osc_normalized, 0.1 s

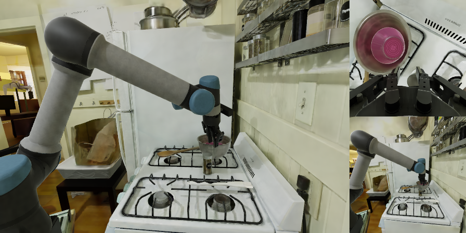R 678 216 145, 17 26 -95, 24 -95 -22, 35. Camera 372 -487 429, 18 96 -21, 98 -19 -4

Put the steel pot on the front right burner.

[0.009, 0.007, 0.002, -0.004, 0.022, -0.059, 0.17]
